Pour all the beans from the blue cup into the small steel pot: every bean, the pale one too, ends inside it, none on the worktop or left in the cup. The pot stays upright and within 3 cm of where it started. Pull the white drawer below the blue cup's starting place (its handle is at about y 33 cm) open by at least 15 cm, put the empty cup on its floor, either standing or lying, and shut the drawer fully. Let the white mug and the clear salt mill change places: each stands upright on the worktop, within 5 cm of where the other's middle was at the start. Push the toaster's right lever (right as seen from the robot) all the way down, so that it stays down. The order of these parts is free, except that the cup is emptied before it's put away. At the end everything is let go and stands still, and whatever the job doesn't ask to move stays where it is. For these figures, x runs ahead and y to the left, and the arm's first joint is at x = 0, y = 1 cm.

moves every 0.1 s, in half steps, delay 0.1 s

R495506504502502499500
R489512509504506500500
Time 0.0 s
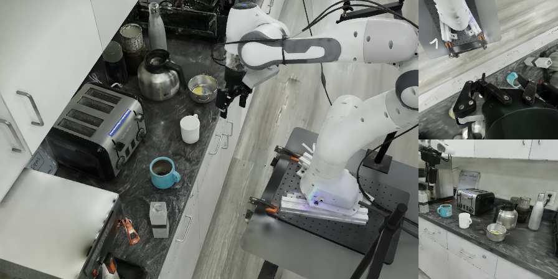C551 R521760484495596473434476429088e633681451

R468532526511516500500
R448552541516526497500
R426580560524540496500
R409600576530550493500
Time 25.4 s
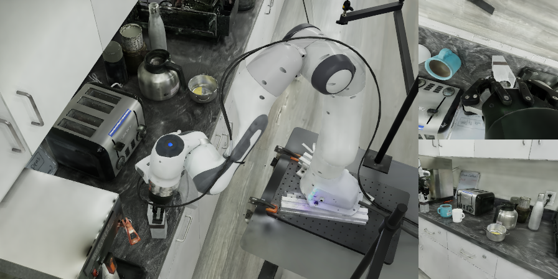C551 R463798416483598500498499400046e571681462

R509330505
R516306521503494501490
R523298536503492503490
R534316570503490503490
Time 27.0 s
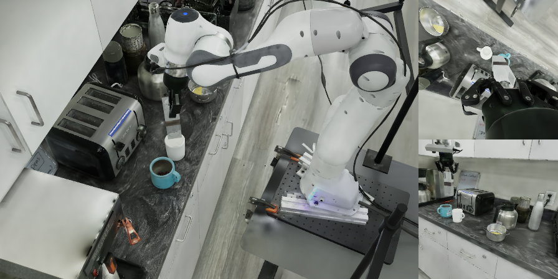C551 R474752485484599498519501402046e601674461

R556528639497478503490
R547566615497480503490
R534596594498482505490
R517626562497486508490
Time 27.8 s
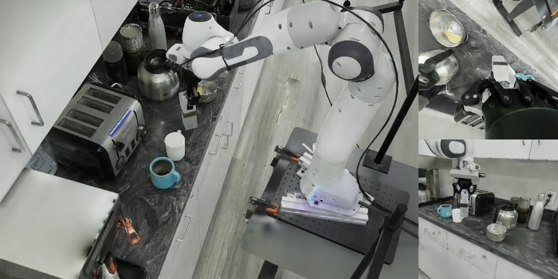C551 R484783515487599495530499405046e593674469

R498566496500496509490
R498538495500496509490
R498520495500496509490
R496508495500496511490
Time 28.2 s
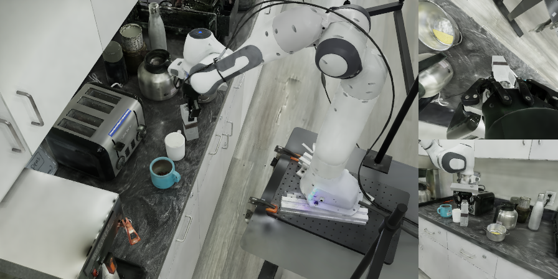C551 R485796515488599494531498405046e587676473

R498504495502496510490
R498498495501496508490
R499498494501496508490
R499498494501496506490
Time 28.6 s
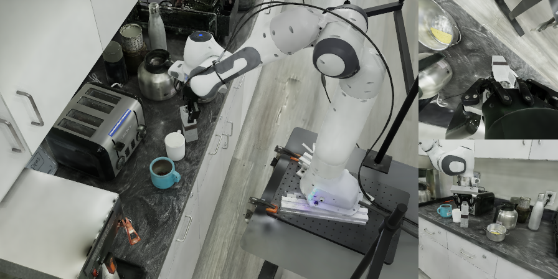C551 R484798515487599494531499405046e586676473

R501498493501496506490
R501498493501496506490
R501498493501496506490
R501498493501496506490
R504498494499498507490
R505498496
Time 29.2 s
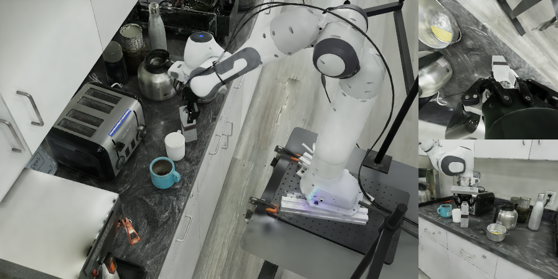C551 R484798515485599495532500405046e586676473

R507498497
R507496497
R507496497
R505496498
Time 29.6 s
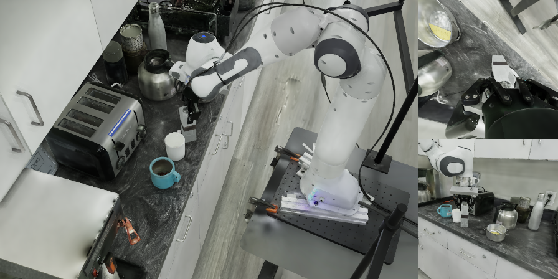C551 R484798515483598494532500405046e586676473

R506496499
R504496500
R504496500
R503496501499500498526
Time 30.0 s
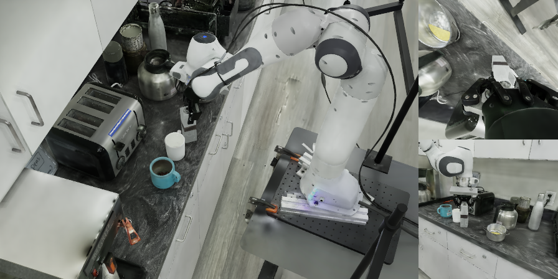C551 R484798514483598494532500405046e587676472

R501496502499500498526
R501496502499500498526
R501496502499500498519
R500496500500500500510
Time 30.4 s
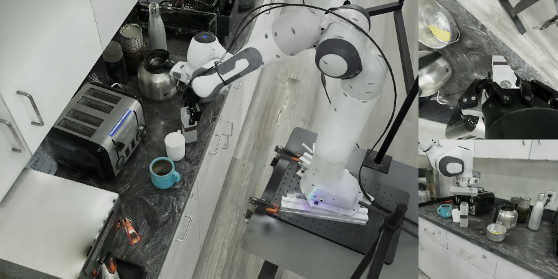C551 R484799514483598494532500405066e587675472

R498496501
hold
hold
hold
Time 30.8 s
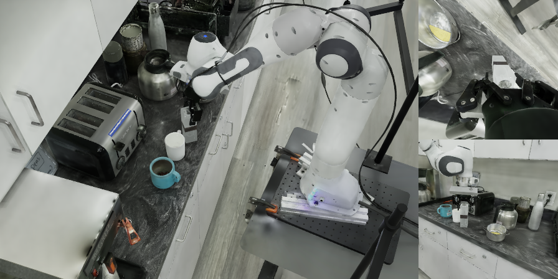C551 R485798514483598494532500405073e588675472

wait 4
R500492500
R501482502
R506452504
R511424506
R509406500503496497500
R506400495505492496500
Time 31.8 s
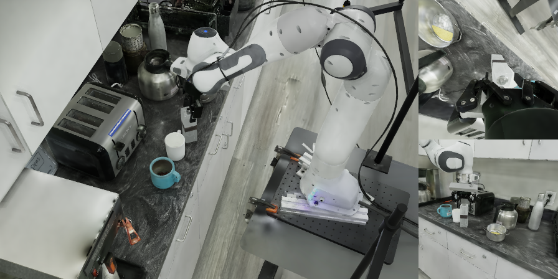C551 R485792514483598493533499406073e590675470

R483420468508478490500
R461444443510468484500
R440484420511458482500
R424516409512452479500
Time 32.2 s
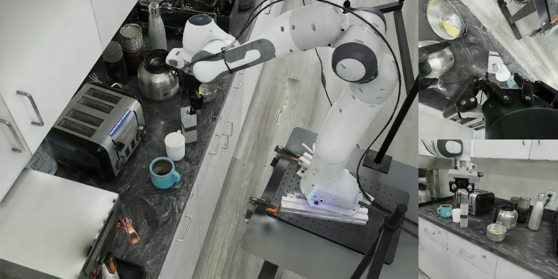C551 R484779508488599495545500410073e595674467

R427566425511458482516
R431606443508464483516
R447626471506478489513
R455628492504486494500
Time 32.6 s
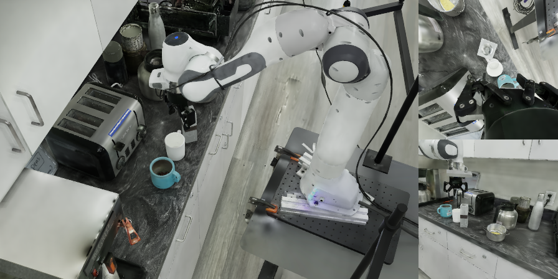C551 R477785495498600498562500422087e586675469

R464600503504492498500
R469570505503494501500
R473538503503496503500
R475518503504498505500
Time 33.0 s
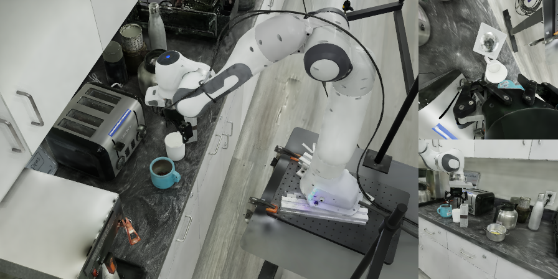C551 R475800494502600498565497424089e577678472

R475510503504498505500
R477508502502498505500
R478510501502498505500
R478510501502498505500
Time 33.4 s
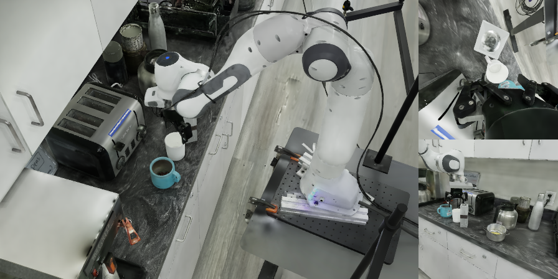C551 R474800494502600499566498425089e576679473

R483510501
R487510501
R493506503
R497502503
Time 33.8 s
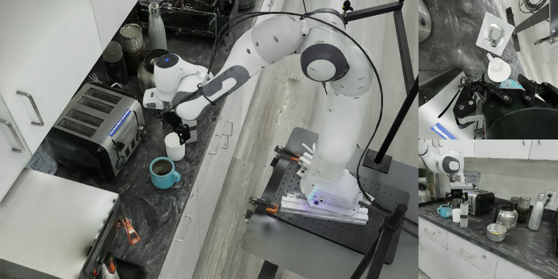C551 R472801494500600499567500425089e575679473

hold
hold
hold
hold
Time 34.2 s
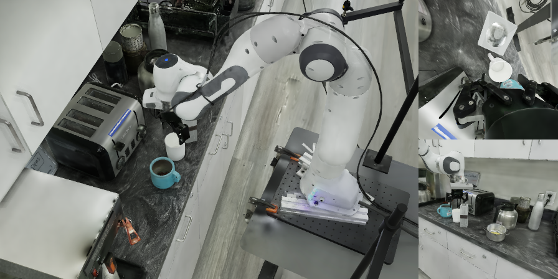C551 R472802495500600500566500425089e574679473

hold
R504508498
R504516498
R504538498
R504556500
R506568499
R506570499
R506554499
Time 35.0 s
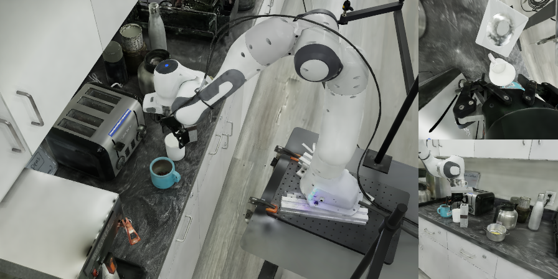C551 R471808495500600499567500426089e571681474

R505538498
R505520498
R507510497
R508504499
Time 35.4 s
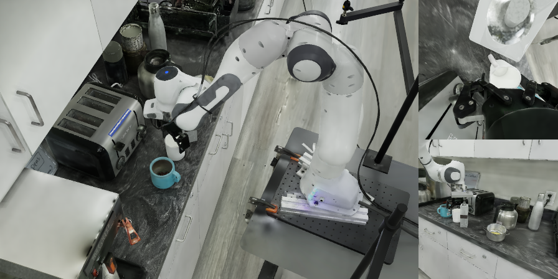C551 R471814495500600499567499426089e568682476

R508502499
R508502499502504499460
R508502499502504499460
R508502499502502499460
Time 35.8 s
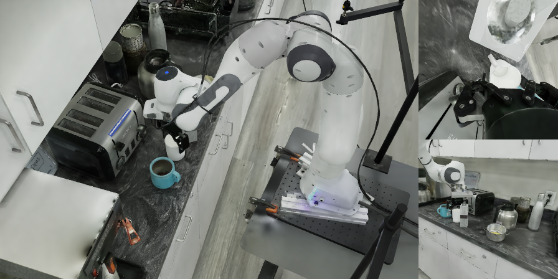C551 R471814495500600499567499426081e567682476

R508502499500502500460
R506502499500502500460
R506500499500502500460
R506500499500500500460
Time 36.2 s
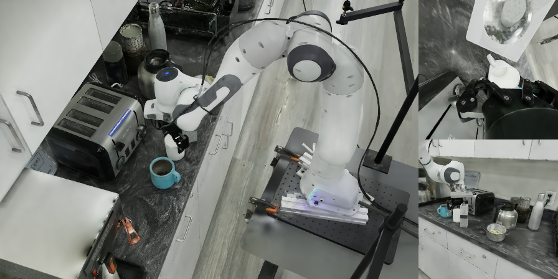C551 R472814495500600500566500425072e568682476

R506500499
R506500499
R506502499
R504502498
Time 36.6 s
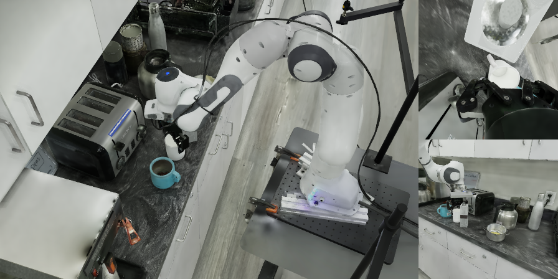C551 R472814494500600500566500425072e568682476

R502492499
R502482499
R501446497
R498410496
R495362480
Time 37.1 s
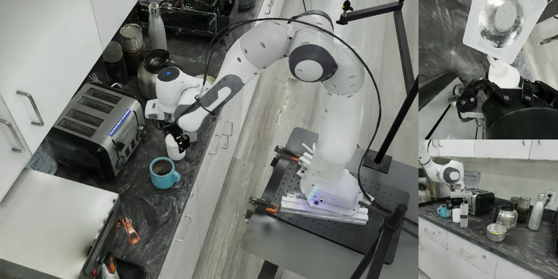C551 R473813494500600500566500425072e570681475

R491326465498502501490
R484324426
R480338393496506502490
R475378358497508499490
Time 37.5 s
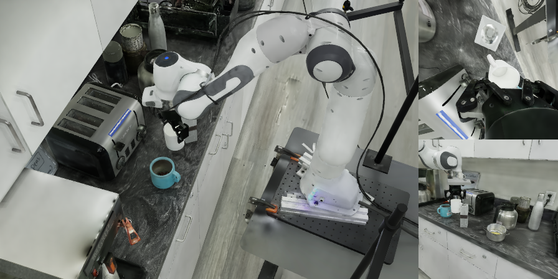C551 R472793490499600502566502425072e579678470

R472412335497508497490
R468442321495510498490
R464460319495510498490
R464476319494510496490
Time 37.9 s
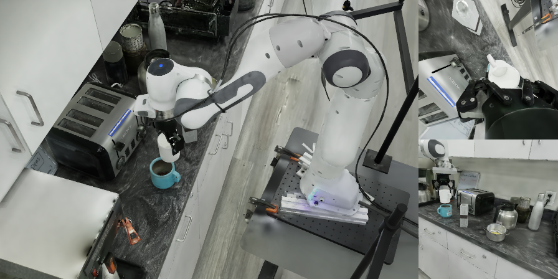C551 R470782466498600502563503422072e583676465

R460488318494510496490
R456508325496510495490
R453526328498510495490
R453558352498508496490
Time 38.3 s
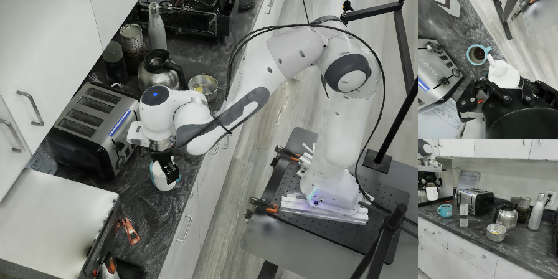C551 R468782439498600501559502419072e579677462

R451586373497508497490
R453606409496506500490
R454618437496504500490
R459600463
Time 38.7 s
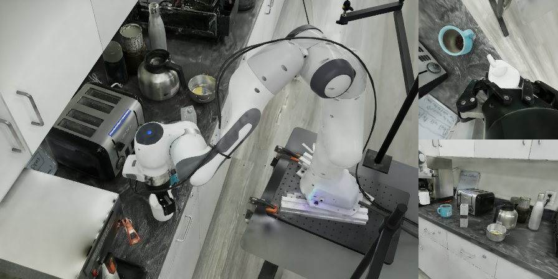C551 R466796421500600501557501418072e568682460

R463580477
R467552486
R468532488
R471516489
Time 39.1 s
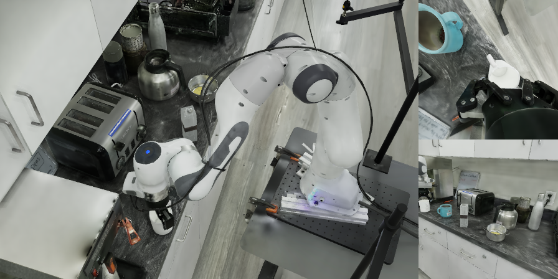C551 R465811419501600500557500418072e559687460

R473508488
R474504490
R474500490
R474498492
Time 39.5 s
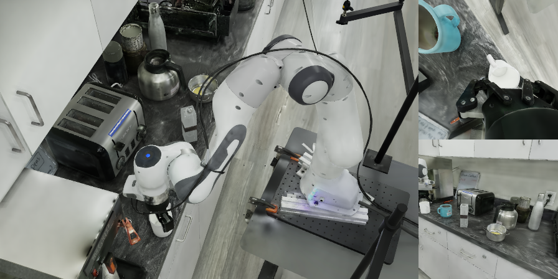C551 R464814418501600500557500417073e558688460

R474496492
R476496491
R476496491
R476496491
R477496493
R481496493
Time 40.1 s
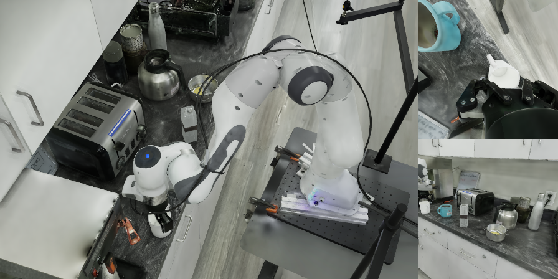C551 R463814418500600500556500417073e557688459

R488496497
R495496498
hold
R505498502
